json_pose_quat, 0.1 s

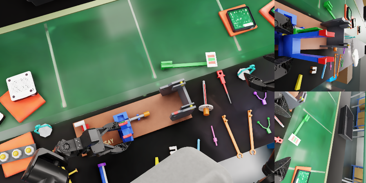R 377 -444 242, 76 32 -57, 37 -93 -4, 92. L 317 23 62, 0 -87 -50, -100 -1 1, 52. Camera 153 38 1142, 28 -9 -96, -32 -95 0
{"right": {"position": [0.377, -0.444, 0.242], "rotation": [0.102, -0.871, -0.156, -0.454], "gripper": 0.092}, "left": {"position": [0.317, 0.023, 0.062], "rotation": [0.355, 0.618, -0.606, 0.352], "gripper": 0.052}}

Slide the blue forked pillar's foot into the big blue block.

{"left": {"position": [0.317, 0.022, 0.060], "rotation": [0.355, 0.617, -0.607, 0.353], "gripper": 0.038}}
